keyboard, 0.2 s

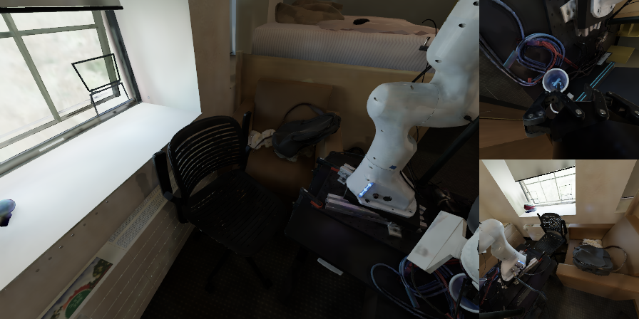R 575 482 171, 66 73 20, 58 -66 48, 62. Camera 620, 1 64 77, 100 -2 0

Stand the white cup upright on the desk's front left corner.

> d2 f2 x3
